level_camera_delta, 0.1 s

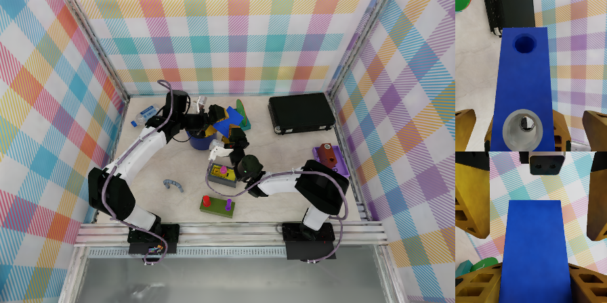R -3 694 494, -27 -18 94, 42 -90 -5, 40. L -34 674 510, 87 41 26, 44 -89 -7, 92. Camera 967, -1 87 50, 100 1 0

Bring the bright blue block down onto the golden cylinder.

R500500500500500500460 L503504501500500499501
